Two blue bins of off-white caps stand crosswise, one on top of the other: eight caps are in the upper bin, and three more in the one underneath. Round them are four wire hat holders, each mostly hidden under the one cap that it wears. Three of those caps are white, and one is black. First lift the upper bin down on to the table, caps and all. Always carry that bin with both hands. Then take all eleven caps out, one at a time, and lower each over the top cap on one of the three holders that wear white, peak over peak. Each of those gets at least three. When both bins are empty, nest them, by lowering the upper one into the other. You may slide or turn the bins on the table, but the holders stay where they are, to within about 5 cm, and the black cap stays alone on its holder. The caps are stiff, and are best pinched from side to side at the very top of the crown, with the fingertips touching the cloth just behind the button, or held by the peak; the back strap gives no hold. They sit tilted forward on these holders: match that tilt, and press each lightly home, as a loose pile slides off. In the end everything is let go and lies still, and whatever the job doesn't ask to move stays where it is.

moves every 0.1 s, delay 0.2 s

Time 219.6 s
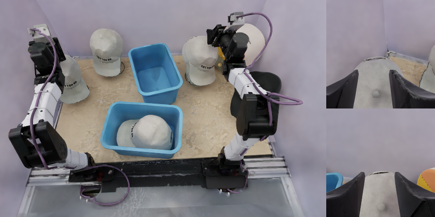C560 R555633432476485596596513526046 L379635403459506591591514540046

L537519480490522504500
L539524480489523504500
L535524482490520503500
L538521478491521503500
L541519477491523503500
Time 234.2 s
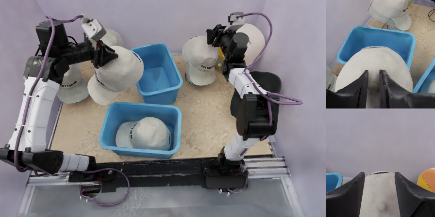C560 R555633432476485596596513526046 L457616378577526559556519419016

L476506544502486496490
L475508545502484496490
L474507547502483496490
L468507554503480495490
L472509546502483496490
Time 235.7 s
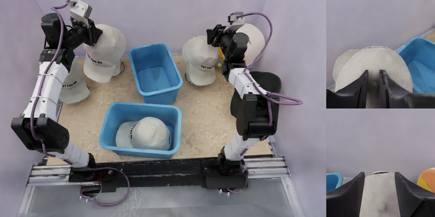C560 R555633432476485596596513526046 L433621418541510591589516458016

L468529549506476494490
L471530545506477494490
L477532542506481494490
L481535539505484494490
L486528531504488495490
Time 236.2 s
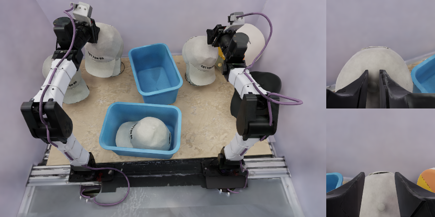C560 R555633432476485596596513526046 L425630432523506597596514476016

L490527528504490495490
L491524524504491496490
L492523522504492496490
L493523519503493497490
L493523517502493497490
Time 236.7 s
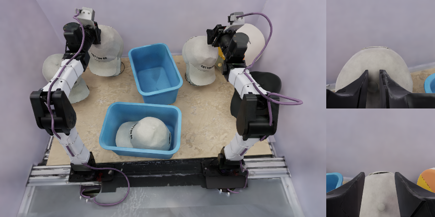C560 R555633432476485596596513526046 L422639442514503599598511485016

L494520514502493498490
L494518513502494498490
L494518512502494499490
L494518511502494499490
L494518511502494499490
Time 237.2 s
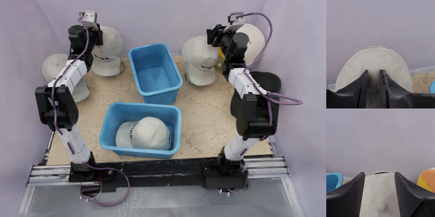C560 R555633432476485596596513526046 L422644445512503599599510487016

L494517510502495499490
L494516509502495499490
L494514507501495499490
L494513506501495499490
L494512505501495499490
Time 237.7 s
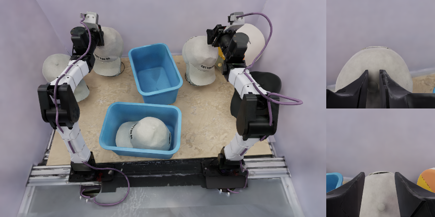C560 R555633432476485596596513526046 L422646447511502599599510489016

L494512505501495499490
L494512505501495499490
L495512504500496499490
L497509503
L498503501
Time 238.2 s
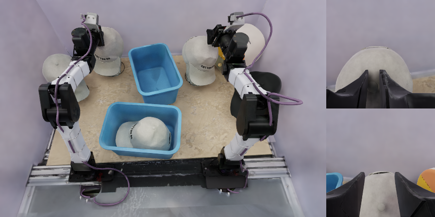C560 R555633432476485596596513526046 L421649448509501600599510491016

L498502500
L498501500
L498502500
L498502500
L499502500
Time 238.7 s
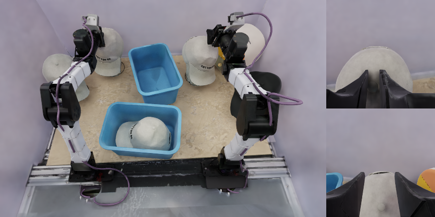C560 R555633432476485596596513526046 L421649449508500600599509492016

L499502500
hold
L499502500
hold
hold
hold
L500501500499500501531
L500501500499500501531
L500501500499500501528
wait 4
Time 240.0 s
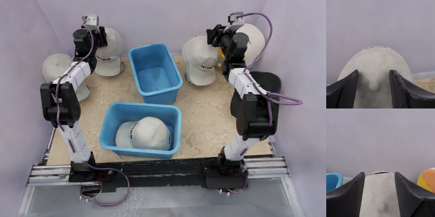C560 R555633432476485596596513526046 L420649449507500600599509493046

L500497500
L500493500
L500480500
L501468499
L500453499
L500444499
L500457498
L500475497
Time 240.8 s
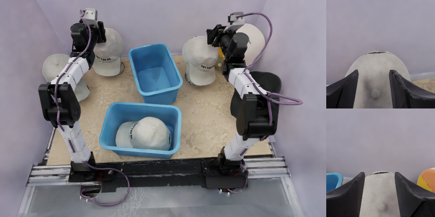C560 R555633432476485596596513526046 L420642449507502600599509493046

L500496497
L500500498
L501496498
L500493499
L500492499
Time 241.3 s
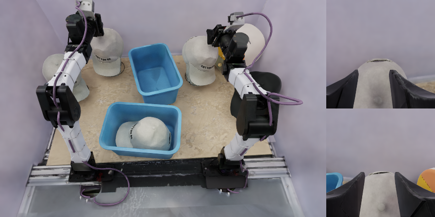C560 R555633432476485596596513526046 L420635449507503600599510493046

L500492499
L500492499
L500492499
L500493499
L501493499
L501493499
L503492493502502500500
L505492488501504501500
L511496474498509503500
L517501462496513504500
L519506460495514505500
L521511458494515505500
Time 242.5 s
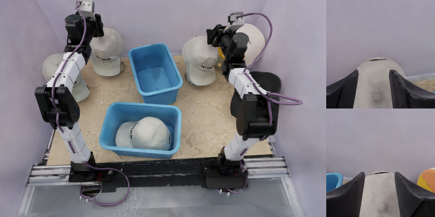C560 R555633432476485596596513526046 L421634446510503599599511490046

L522519458492516506500
L523528457489517506500
L524531456488517506500
L525530454488518506500
L525531453488518506500
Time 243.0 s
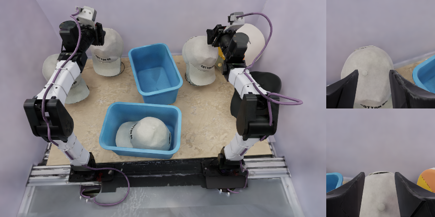C560 R555633432476485596596513526046 L428634431525508596595516474046

L526531452488519507500
L527532451488519507500
L528534450488519506500
L522531463489514504500
L522531463489514504500
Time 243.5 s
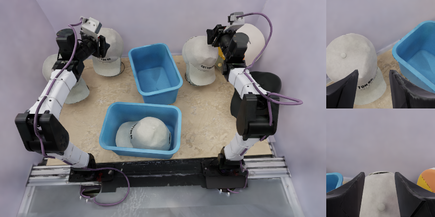C560 R555633432476485596596513526046 L435638415541518589587521456046

L522531462489515505500
L524535454487517506500
L526534449487518506500
L527532448488519506500
L527534447487519506500
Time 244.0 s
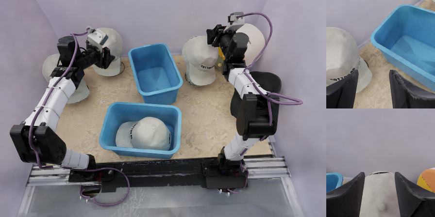C560 R555633432476485596596513526046 L442642402553526581578522442046

L520531461488514504500
L520532461487514504500
L520532458487515504500
L524534451487517505500
L519530459488514504500
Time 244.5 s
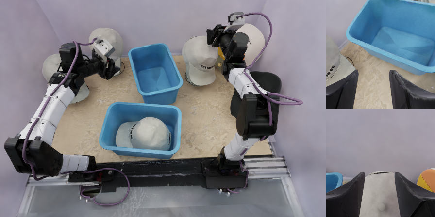C560 R555633432476485596596513526046 L450646388564535568565523427046

L519528459489514504500
L520529458488515504500
L524532451487517505500
L519528459488514503500
L518527458488514504500
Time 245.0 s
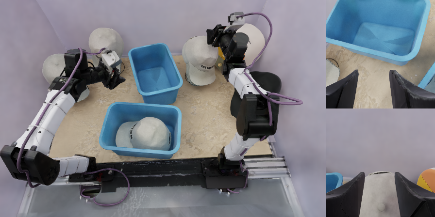C560 R555633432476485596596513526046 L457649377571540557553522418046

L519527457487514504500
L524529450487517505500
L519527458488514504500
L517526458488513504500
L517526457488514505500
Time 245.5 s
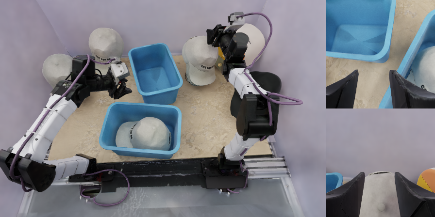C560 R555633432476485596596513526046 L467652362579546541536520409046

L522528451487517505500
L524530448487518506500
L522531448486518506500
L522531449487517507500
L521533452487517507500
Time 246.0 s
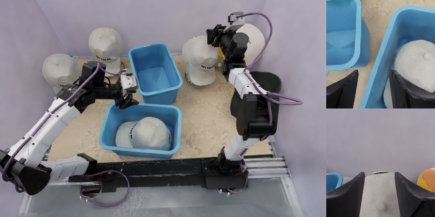C560 R555633432476485596596513526046 L476655349583551524518516403046

L521536453487517508500
L519538458487516508500
L518545464487515509500
L516549471488514509500
L514548476489512508500
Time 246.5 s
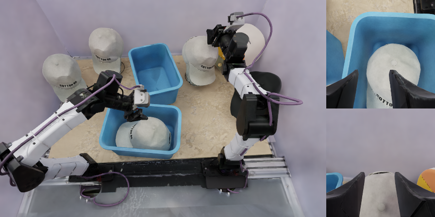C560 R555633432476485596596513526046 L485660336584555505499511401046

L511537481491510506500
L510531485493507503500
L508527488494505502500
L507528489494504501500
L506527490494503502500
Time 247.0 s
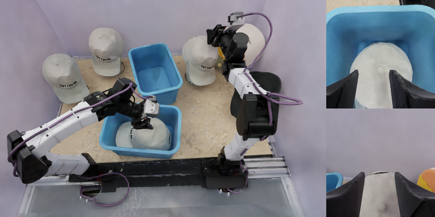C560 R555633432476485596596513526046 L490672331580560493488505401046

L506525490494503502500
L505523490494502502500
L504523491494502502500
L503525491493501503500
L502524491493501503500
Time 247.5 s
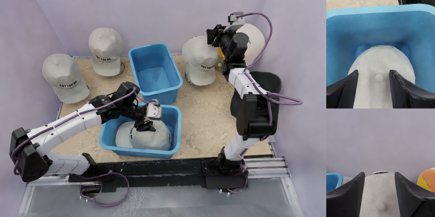C560 R555633432476485596596513526046 L492675330580559492486506401046

L501522490493501504500
L499519491493500504500
L499517491493500504500
L498517491493500504500
L497518491492500504500
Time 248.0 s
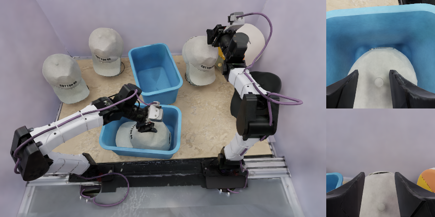C560 R555633432476485596596513526046 L494677330581558492485507401046

L497516492493500504500
L498510494495500503500
L499504495497500501500
L498503495497501501500
L498503496
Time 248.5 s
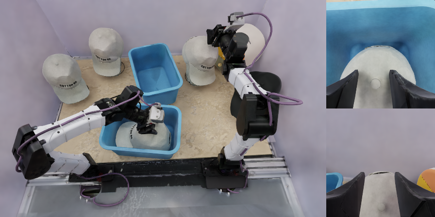C560 R555633432476485596596513526046 L494681329579560490486503401046

L497503496
L497503497
L497503497
L497503498
L497503499
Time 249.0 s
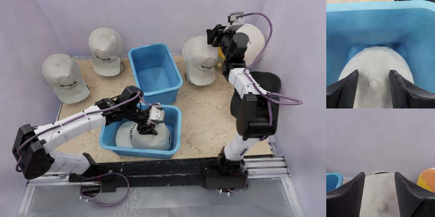C560 R555633432476485596596513526046 L494681328580559488485501401046

L497503500
L497503500
L497503500
L498503500
L498503500
L498503500
L498502500
L498502500
L499502501
L499502500
L499502500
L499502500
L499502501
L499502501
L499501500
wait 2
L499501501500499501460
L499501501500499501460
L499501500500499501467
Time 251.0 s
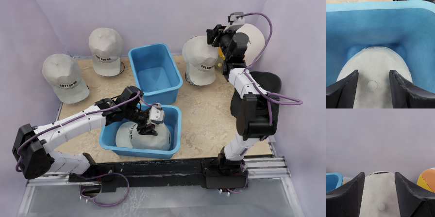C560 R555633432476485596596513526046 L494681328580559488484501401040

L500500501500499500485
L500500501500499500485
L499500501500499500485
L503495502
L507490504
L510477504
L512463505
L511445504
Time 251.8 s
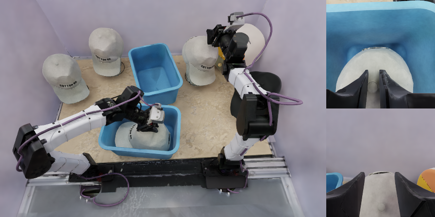C560 R555633432476485596596513526046 L494681328579561487484500401016

L512430503502500495490
L513417502503502493490
L514411501504503492490
L513408499503503491490
L510409497503503492490
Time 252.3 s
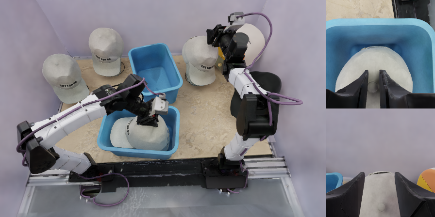C560 R555633432476485596596513526046 L495666329574566487487496401016

L508432495502503492490
L506456495502503493490
L504478494502503493490
L508480497503503492490
L512476500505503489490
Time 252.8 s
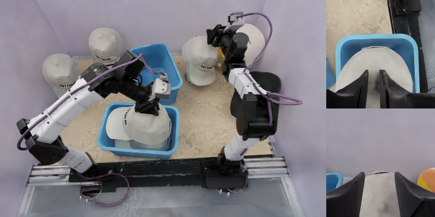C560 R555633432476485596596513526046 L495646329574566487487495401016

L513475502506503488490
L514475502506502488490
L513476503506502488490
L511479502505502490490
L508483501504502492490
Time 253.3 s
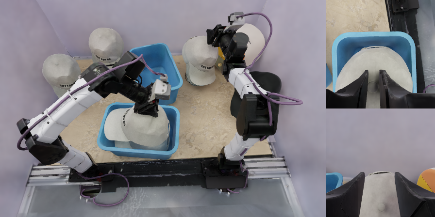C560 R555633432476485596596513526046 L495645329574566486486495401016

L504488500502501494490
L502493500501501497490
L500498500
L499502500
L499504501
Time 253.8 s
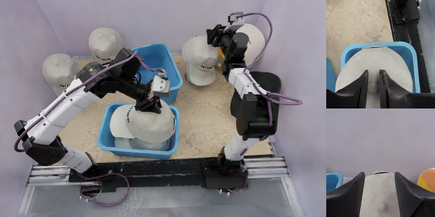C560 R555633432476485596596513526046 L498640329579560488484501401016

L499505501
L499505501
L499504501
L499504501
L499504501
L499504501
L499504500
L496500502500497501490
L493496504501495500490
L482490512504488499490
L471485518506482498490
L460481525509476496490
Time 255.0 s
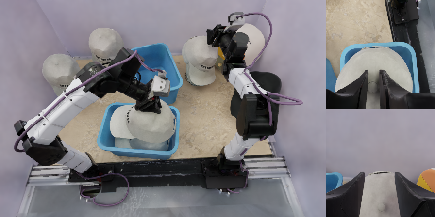C560 R555633432476485596596513526046 L498640329579560488485500401016

L456481527510473496490
L469487522508479497490
L472490526508478497490
L471493530508477497490
L475496528506480498490
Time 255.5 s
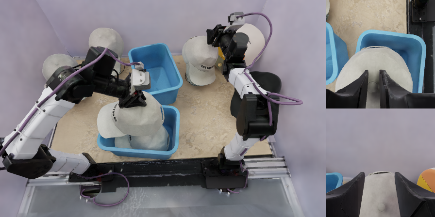C560 R555633432476485596596513526046 L484633334582557511507509401016

L471490528508478496490
L469486528510477495490
L474490525508480496490
L470488527509479496490
L468487530510477496490
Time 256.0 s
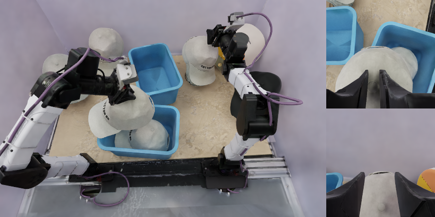C560 R555633432476485596596513526046 L472631341577554535532515406016

L473492527508480497490
L469490528509479496490
L467488529510478495490
L470489527509480496490
L467488528510479496490
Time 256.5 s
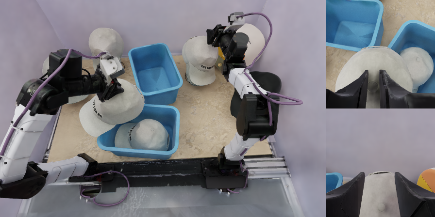C560 R555633432476485596596513526046 L463628347570549552549520415016

L466486529510479496490
L468489528509480496490
L465488529510479496490
L464488529510479496490
L465488527510480496490
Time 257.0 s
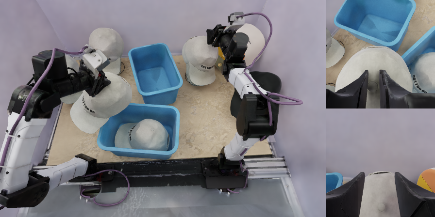C560 R555633432476485596596513526046 L450626355557542570568524431016

L462487528511480496490
L461487529511479496490
L463487527511480496490
L461486528511480496490
L459486528512480496490
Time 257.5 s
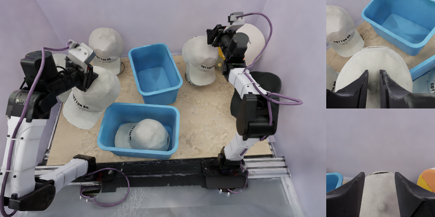C560 R555633432476485596596513526046 L437625362542537583581526448016

L459487527511480496490
L458487527512480496490
L457486527512480496490
L457487527512480497490
L455489529512479497490
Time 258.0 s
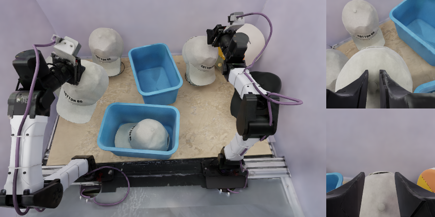C560 R555633432476485596596513526046 L422624370523529593592526470016

L454490530512478497490
L455491528511479497490
L453491528512478497490
L452492528513477497490
L456493525513478497490
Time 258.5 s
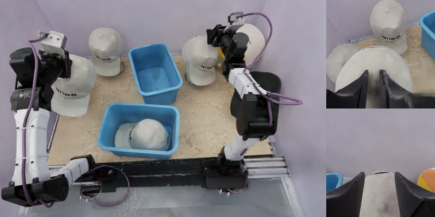C560 R555633432476485596596513526046 L409624378505523597596525489016

L455496526513477497490
L454497527514476497490
L458496523513478497490
L459502523514476497490
L461506523515475497490
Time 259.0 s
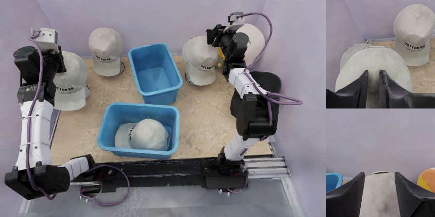C560 R555633432476485596596513526046 L395628388483517597597522514016

L466506520515477498490
L468510520514479497490
L471512519514482497490
L477509515513485497490
L479512515512487496490
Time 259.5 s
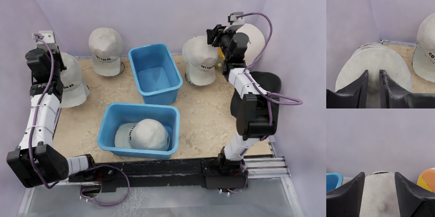C560 R555633432476485596596513526046 L384637396463511592592518535016

L480513512510489496490
L482513511509490496490
L484511508508491497490
L487510506507492497490
L488509504506493498490
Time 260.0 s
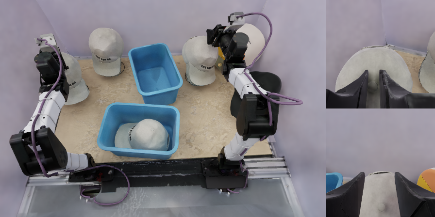C560 R555633432476485596596513526046 L379644401456507589589514543016

L489509503505494499490
L490508502505495499490
L490508502504495499490
L491509501503495499490
L491509502503495499490
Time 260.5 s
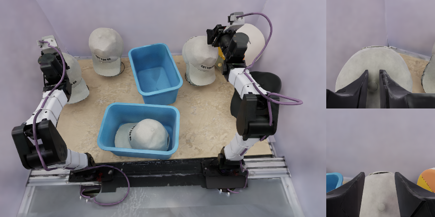C560 R555633432476485596596513526046 L377647404453505588588512546016

L492508500503496499490
L494506499503496499490
L495504498503497499490
L496503498503497499490
L496504498503497499490
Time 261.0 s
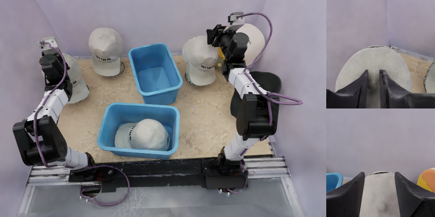C560 R555633432476485596596513526046 L376649405451504587587512548016

L496503498503497499490
L496503498502497499490
L497503498
L497503499
L498503499
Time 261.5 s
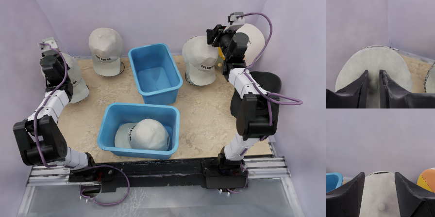C560 R555633432476485596596513526046 L375649405450502587586511549016

L498503500
L499503500
L499503500
L500503500
L500503500
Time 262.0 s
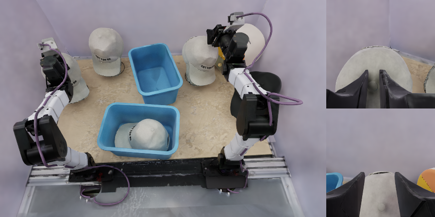C560 R555633432476485596596513526046 L375649405449501586586510550016

L500502500
L499502499
L500503499
L500502499
L500502500
L500503500499500500531
L500502499499500500531
L500502499499500500528
L500502499
L500502499
L500502499
L500502499
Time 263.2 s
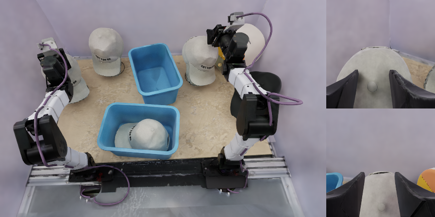C560 R555633432476485596596513526046 L375649405449501586586509550046

L500498499
L500494499
L500481499
L500469499
L500454499
L500438499
L501442498505500501500
L501455497506501502500
L501471495505501501500
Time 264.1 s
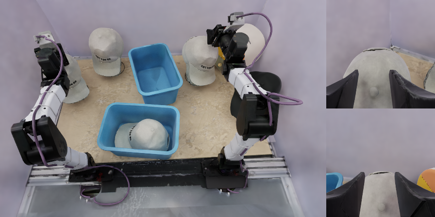C560 R555633432476485596596513526046 L375641406449507586586511550046

L502475496506501501500
L501471497507500502500
L500468498509500502500
L501469498509500502500
L501472498508501502500
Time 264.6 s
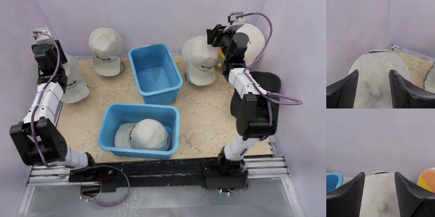C560 R555633432476485596596513526046 L375641405449510585586512550046

L500480499506500501500
L500489501504500501500
L499497502
L499502502
L499504502
